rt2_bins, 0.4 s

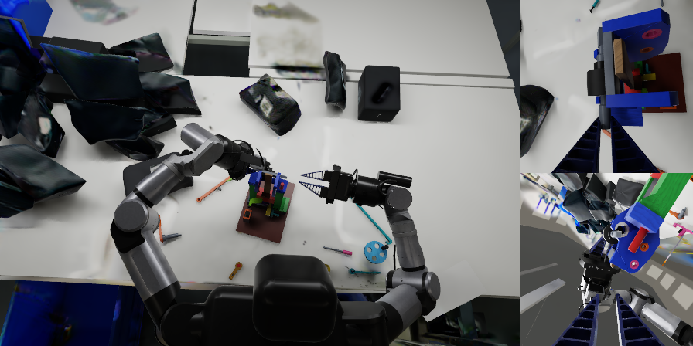R 430 -93 340, 25 95 -16, -85 14 -51, 22. L 487 65 271, 9 -54 -84, -93 26 -26, 14. Camera 55 48 1298, 38 0 -93, 4 -100 2

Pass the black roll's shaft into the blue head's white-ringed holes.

0 128 128 128 128 128 128 200 126 128 123 128 128 128 255
